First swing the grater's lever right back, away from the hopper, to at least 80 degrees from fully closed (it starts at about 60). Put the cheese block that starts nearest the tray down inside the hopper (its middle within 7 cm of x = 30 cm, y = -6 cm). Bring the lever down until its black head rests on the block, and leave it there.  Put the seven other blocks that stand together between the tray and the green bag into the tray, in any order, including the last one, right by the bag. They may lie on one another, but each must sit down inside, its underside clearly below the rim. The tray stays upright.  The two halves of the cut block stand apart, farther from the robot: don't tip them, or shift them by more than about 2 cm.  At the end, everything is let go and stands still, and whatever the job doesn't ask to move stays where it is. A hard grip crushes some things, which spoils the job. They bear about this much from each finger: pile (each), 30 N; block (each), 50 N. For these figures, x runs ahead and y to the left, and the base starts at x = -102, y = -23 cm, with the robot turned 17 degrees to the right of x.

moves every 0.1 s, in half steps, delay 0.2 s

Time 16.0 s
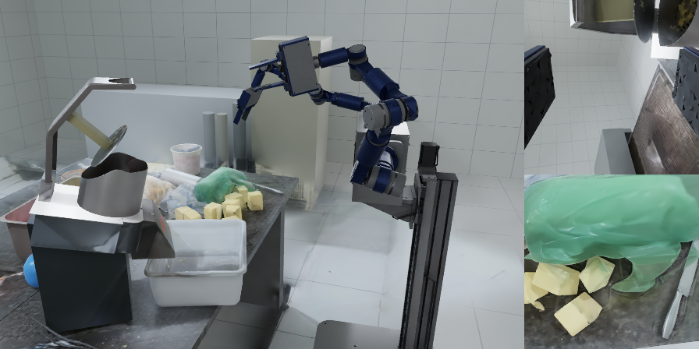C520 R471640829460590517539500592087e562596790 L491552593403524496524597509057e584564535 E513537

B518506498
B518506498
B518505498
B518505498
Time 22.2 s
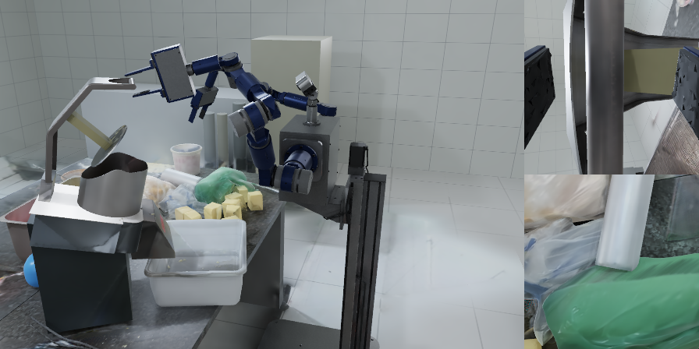C520 R415640838461590519544500590087e504596793 L399559602403524502524597507057e500565539 E513537

hold
hold
L498496500498500502460
L498496500498498502460
L478476493496498506468
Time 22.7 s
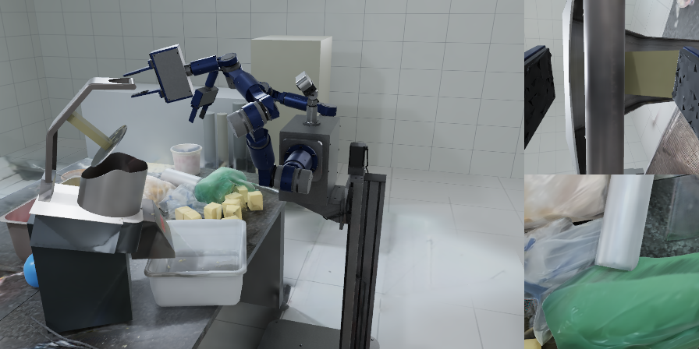C520 R415640838461590519544500590087e504596793 L399558602403523502523597507032e499565539 E513537

L455454487495500514479
L445448483493500518485
L443450483493500516485
L441454481493500516485
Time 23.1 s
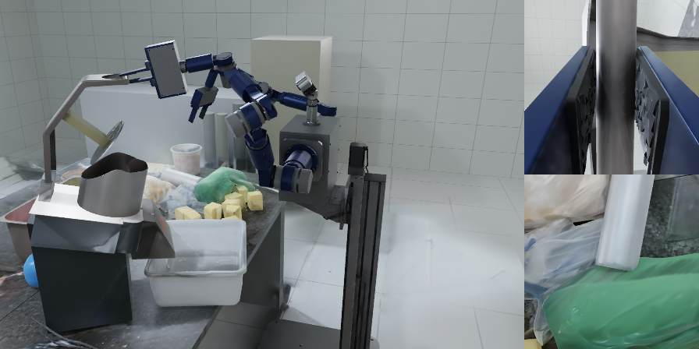C520 R415640837461590519544500590087e504596793 L390550599401514501514599505016e496566540 E513537

L441456481491500517490
L457468486493500512490
L472482494494500508490
L476484493494500506490
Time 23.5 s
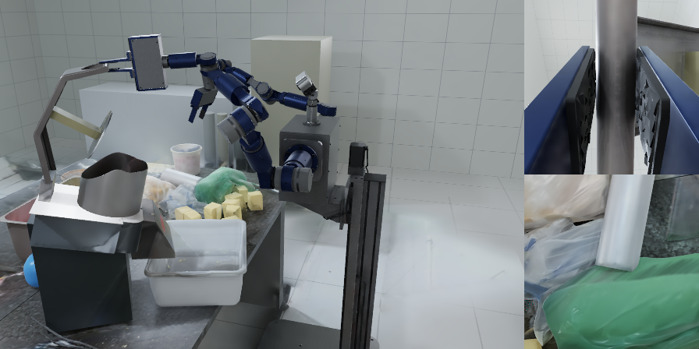C520 R415640837461590519544500590087e504596793 L380543596400505501505600502016e492567540 E513537

L478484493494500506490
L478484493494500506490
L484488495496500506490
L482488495496500506490
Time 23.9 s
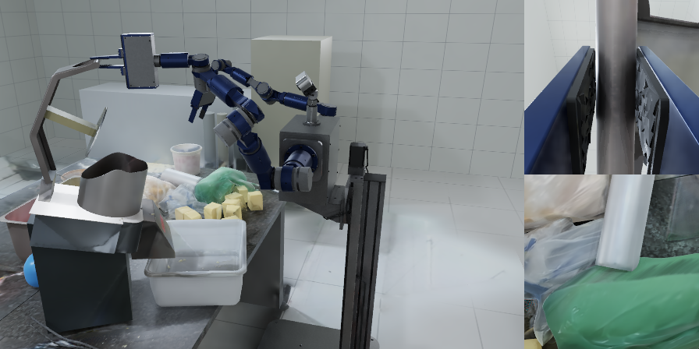C520 R415640837461590519544500590087e504596793 L375540595400501501501600501016e490569540 E513537

L478486495494500506490
L478486495494500506490
L480488495494500506490
L482490495494498506490
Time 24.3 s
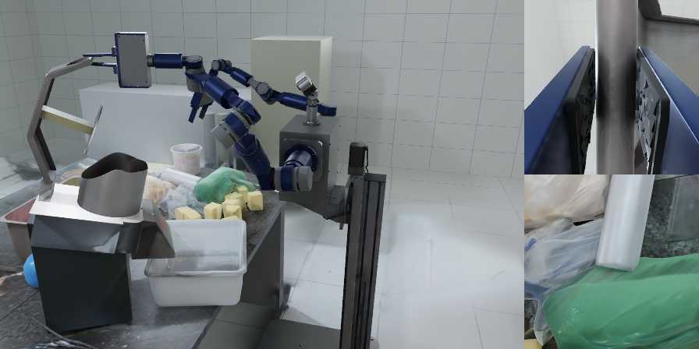C520 R415640837461590519544500590087e504596793 L371538593400497502497600500016e487570540 E513537

L484490495496498504490
L488490497
L488492497496500504490
L488492497496500504490
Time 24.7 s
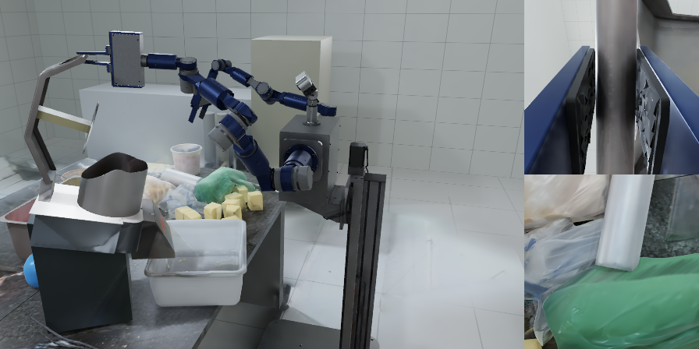C520 R415640837461590519544500590087e504596793 L367536592400495501495600499016e485571540 E513537

L488494497496500504490
L490494499496500504490
L492494498
L492494498
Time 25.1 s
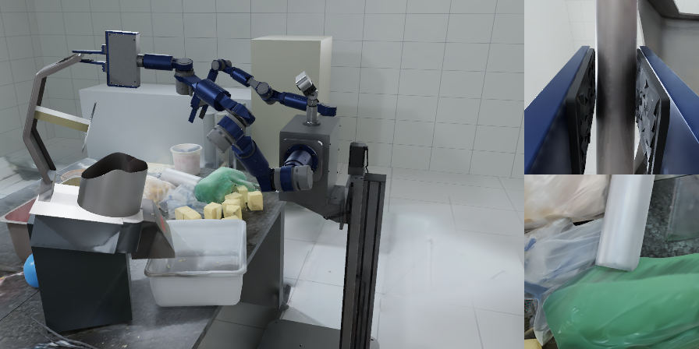C520 R415640837461590519544500590087e504596793 L365535592400492502492600498016e484571541 E513537

L492494498496500502490
L492494498
L494494500496498504490
L494494500
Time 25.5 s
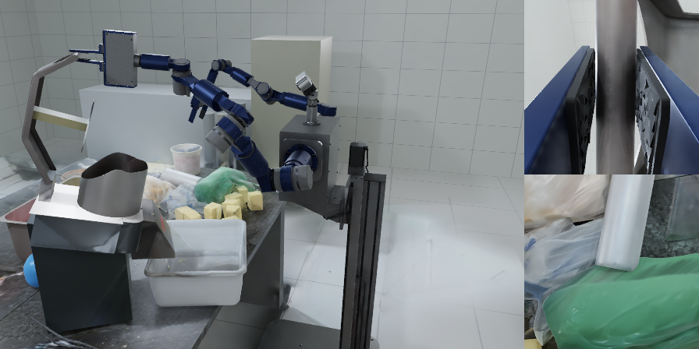C520 R415640837461590519544500590087e504596793 L363535591400491502491600498016e483572541 E513537

L492494498
L492496498496500502490
L494496498
L494494498
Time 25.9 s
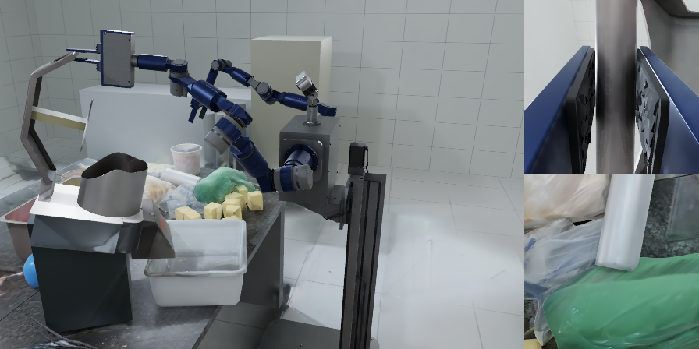C520 R415640837461590519544500590087e504596793 L361534591401489501489599498016e482572541 E513537

L494494500496500504490
L494494498
L496496498496500502540
L498498502496500500540
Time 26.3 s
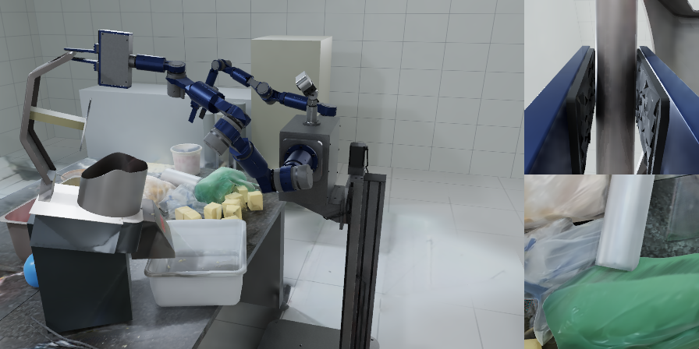C520 R415640837461590519544500590087e504596793 L360534590401488502488599497016e482573541 E513537

L500498502498500500540
L500498502500500500531
L500498502500500500517
hold
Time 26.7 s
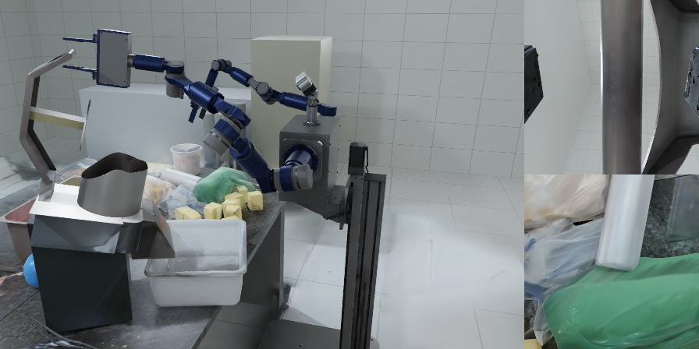C520 R415640837461590519544500590087e504596793 L360533590401487502487599496084e481573541 E513537

hold
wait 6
L503504518500502498500e498496506
L514522567506506492500e491488523
L531550626509514481500e484480543
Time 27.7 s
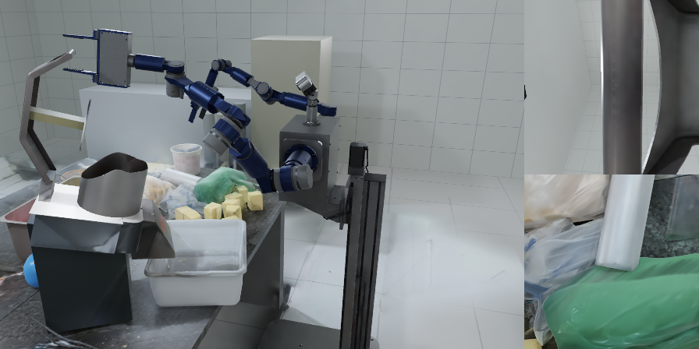C520 R415640837461590519544500590087e504596793 L360533591401487502487599496086e481572543 E513537

L548586671508520469500e481476557
L567616692506522462500e476478570
L585638693500524458500e474482572
L592642665494520458500e476488566
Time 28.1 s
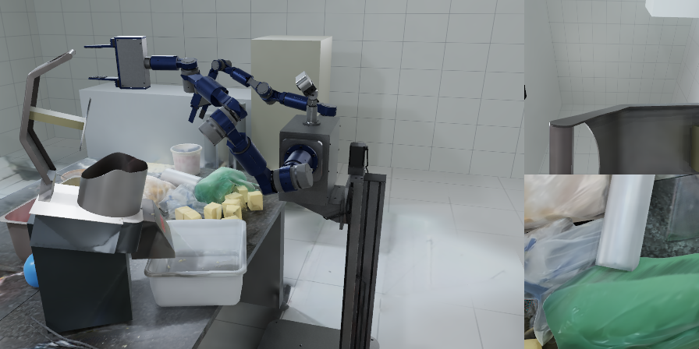C520 R414640837461590519544500590087e504596793 L371550625401507515508600502086e478568553 E513537

L585622623492516466500e479494555
L556578573495510478500e488498533
L519530525498504492500e497498512
L502504504
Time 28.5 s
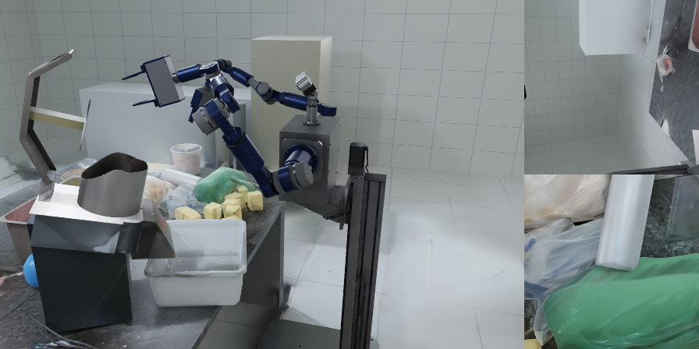C520 R415640837461590519544500590087e504596793 L388575652409532526532595495086e474566564 E513537

hold
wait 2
L496514506500498496500e496500508
L487554523497496486500e482504533
L479612547492496472500e466512564
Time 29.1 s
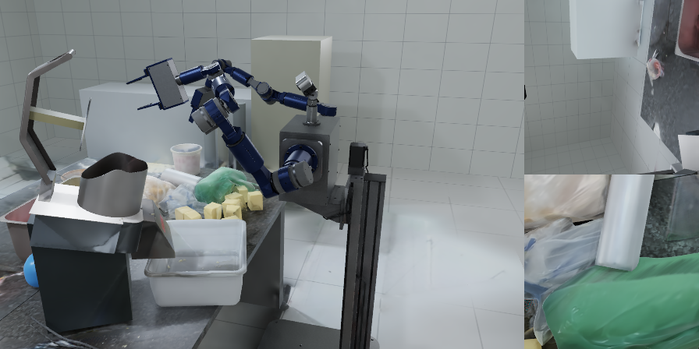C520 R415640837461590519544500590087e504596793 L388576653409533526533594495086e472567568 E513537

L480668567488494461500e453524593
L495712582483492453500e445542617
L521750593481492447500e444564635
L556774599481494441500e450586643
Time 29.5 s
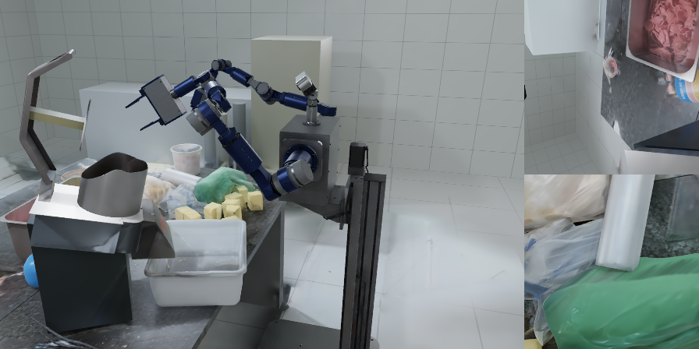C520 R414640837461590519544500590087e504596793 L385610667421558518558581491086e464574585 E513537

L598782598480496439500e464606646
L640776592480496439500e482620641
L673758582481498441500e504626632
L692724571483498445500e523622615
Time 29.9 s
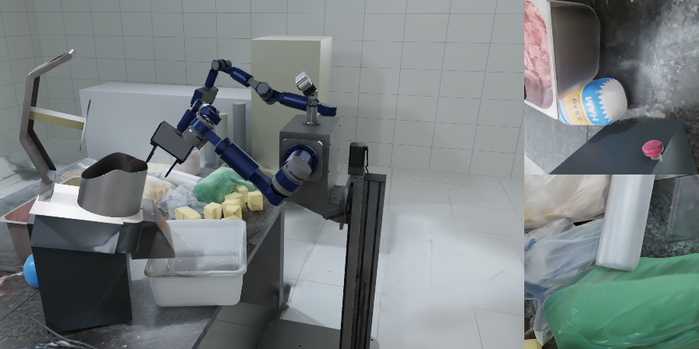C520 R414640837461590519544500590087e504596793 L409676689459591502590541484086e458597618 E513537

L696680557487500451500e534610596
L679636544490502459500e538590572
L640592528490500469500e537568554
L587550515495500480500e524538531
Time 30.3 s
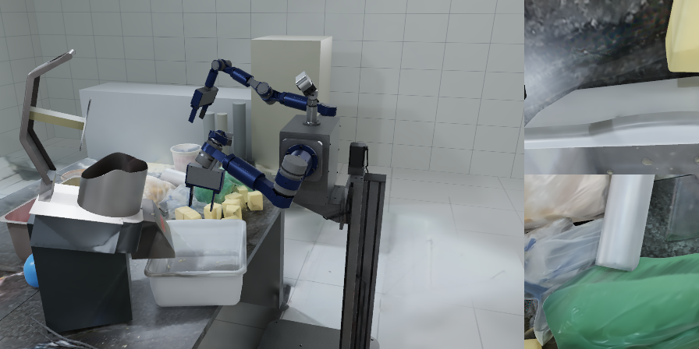C520 R415640837461590519544500590087e504596793 L444709700490599494598509483086e461615635 E513537

L532518506500502492500e509512510
L504502500
L500498500
hold
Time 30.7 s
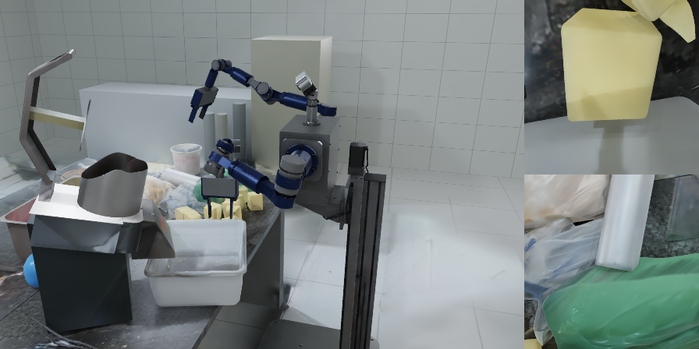C520 R415640837461590519544500590087e504596793 L455716701499600491598500482086e465623641 E513537

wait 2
L498502496496500500500e506502508
L494510492492500502500e519510519
L493514488488500503500e534516532
L495512490484502501500e549524543
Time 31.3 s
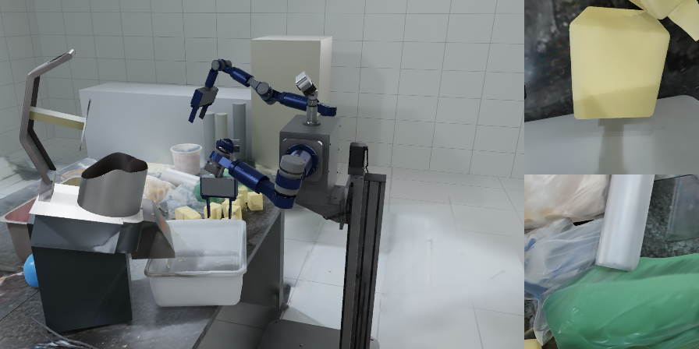C520 R415640837461590519544500590087e504596793 L453717701497599487598501482086e469624644 E513537

L500506498486504501500e561530549
L508496508490506503500e561528543
L513488515494508502500e558526537
L515486517498508500500e548522527
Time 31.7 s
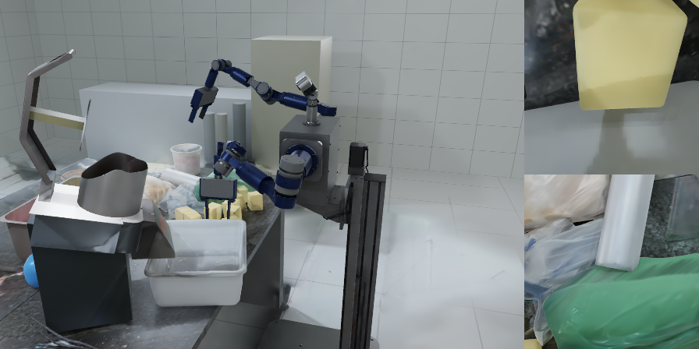C520 R415640837461590519544500590087e504596793 L453718700495598479598500480086e477629651 E513537

L511488513e529512514
L506496504e514504507
hold
hold
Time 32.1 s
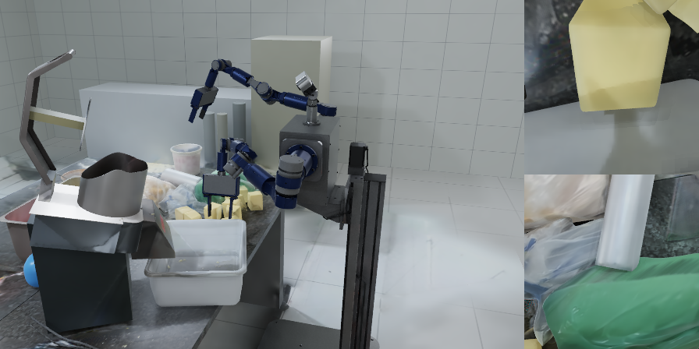C520 R415640837461590519544500590087e504596793 L455716703495597478597500476086e485632655 E513537

hold
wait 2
L498508494500500502494
L497520490500500502494
L493520488e479490489
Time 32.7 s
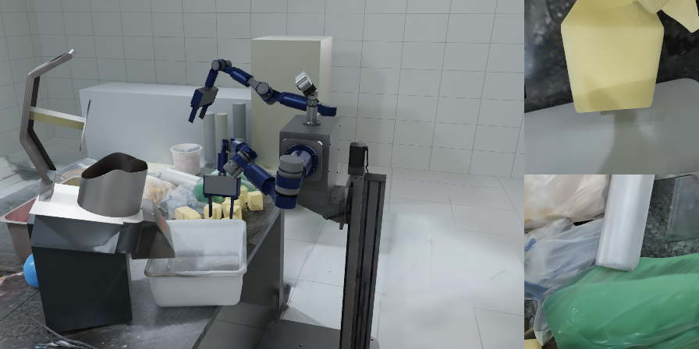C520 R415640837461590519544500590087e504596793 L456718702494597477597500476082e483631654 E513537

L495522486
L495522486
L495522486
L497516490
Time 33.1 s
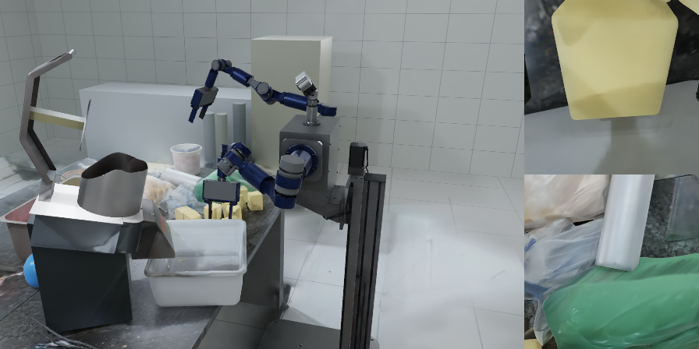C520 R415640837461590519544500590087e504596793 L455723699494597478597500476081e478628652 E513537

L498518494
L498524494
L498526494
L498526494
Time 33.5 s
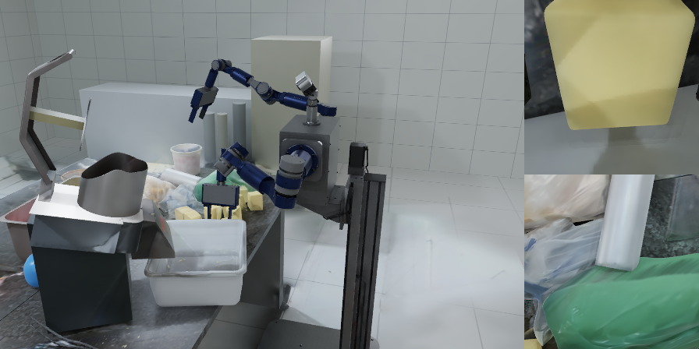C520 R415640837461590519544500590087e504596793 L454727697494597478597501476081e477629650 E513537

L500526494
L500526494
L500520494
L500508496500500500494
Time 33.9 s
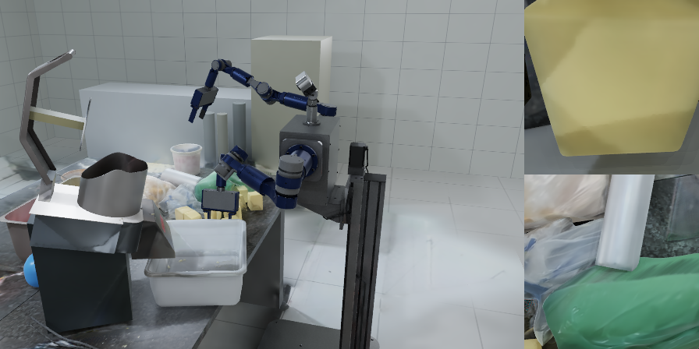C520 R415640837461590519544500590087e504596793 L454733696494597478597501476081e476632650 E513537

L500502500500500500494
L500500500500500500489
L500500500500500500489
L500498500500500500489
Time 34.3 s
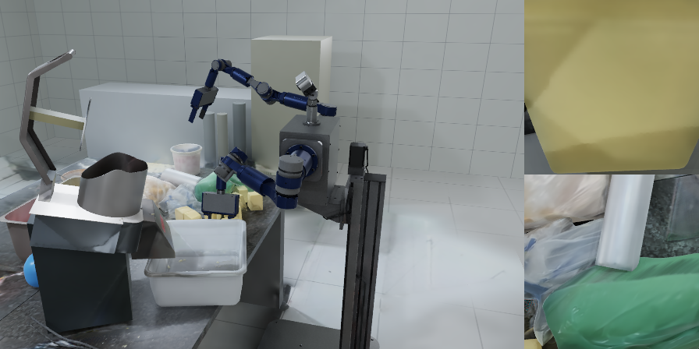C520 R415640837461590519544500590087e504596793 L454734696494597478597500476069e476633650 E513537

L500498500500500500489
L500498500500500500489
L500500500500500500489
L500500500500500500489
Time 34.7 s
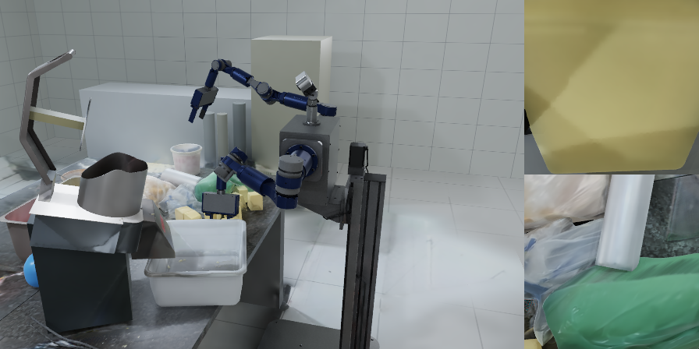C520 R415640837461590519544500590087e504596793 L454734696494597478597500476063e476633650 E513537

L500498500500500500494
L500498500500500500494
L471466514500500500494
L442434527504500502504
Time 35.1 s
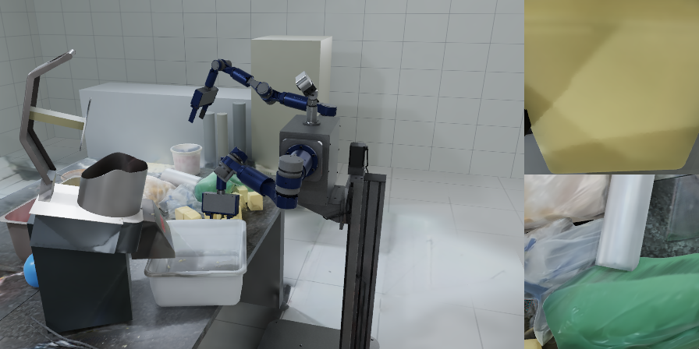C520 R415640837461590519544500590087e504596793 L453733696494597478597500476063e478635651 E513537

L467460516e543536522
L498492502e527520512
L508506498e515496511
Le509486510
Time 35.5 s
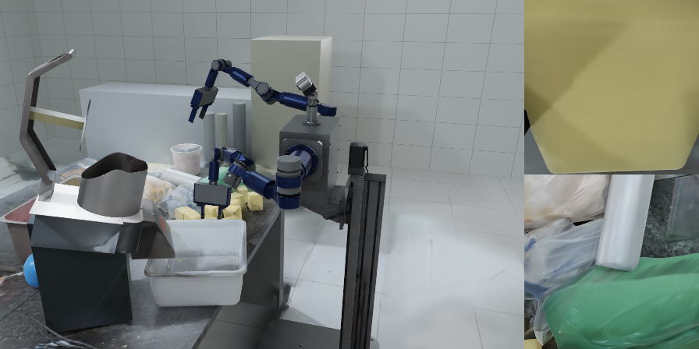C520 R415640837461590519544500590087e504596793 L447727699493598480597502476063e482640652 E513537

Le509484510
Le509484510
Le509486510
L492452502506500496500
L484408507509500489500
L486440503512500497500
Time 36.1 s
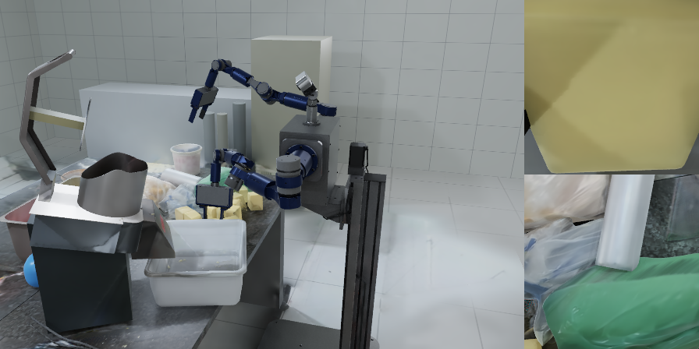C520 R415640837461590519544500590087e504596793 L447723700495598481597500476063e485641653 E513537

L494440506518498499500e599536542
L513414509522496495500e566500528
L506398508520492497500
L502394502518488497500
